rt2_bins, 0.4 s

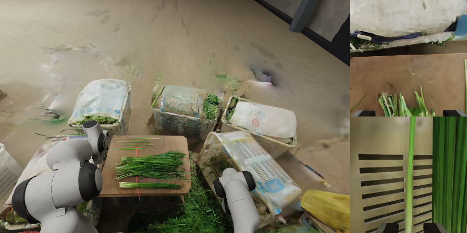R 434 -499 46, 1 -36 -93, 35 -87 34, 21. L 520 461 556, -1 0 -100, 100 0 -1, 60. Camera -57 28 1495, 70 -1 -71, 1 -100 2

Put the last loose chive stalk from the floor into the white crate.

0 127 130 135 128 128 128 189 128 128 128 128 128 128 58
